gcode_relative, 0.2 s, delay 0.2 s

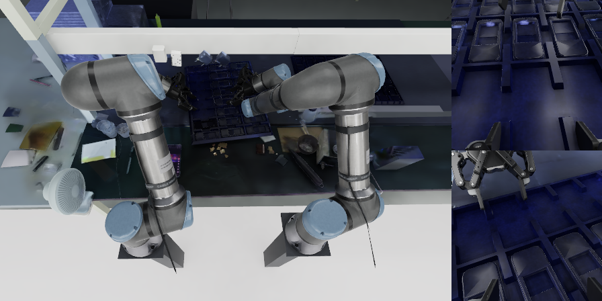R 653 -28 44, 18 74 -65, 97 -24 -1, 88. L 634 142 18, 5 -71 -71, -100 -7 -1, 76. Camera -199 10 920, 52 -2 -85, -2 -100 1

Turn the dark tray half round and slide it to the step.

T1 G91 G1 X6.7 Y5.6 Z-1.0 A0.1 B-0.1 C2.0 S87.6
T2 G91 G1 X-0.2 Y0.1 Z0.5 A0.0 B0.0 C0.0 S87.6
